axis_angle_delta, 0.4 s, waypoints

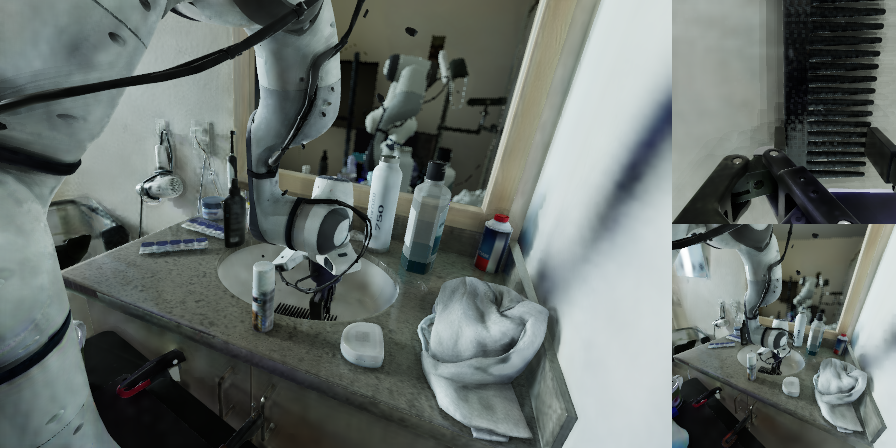R 508 -31 -116, 0 0 -100, 96 29 0, 61. Camera -43 -355 389, 81 46 -38, 53 -85 10

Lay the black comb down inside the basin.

position: -0.3 0.0 1.1; rotation: 0.26 0.86 0.45 0.1; gripper: 7.9
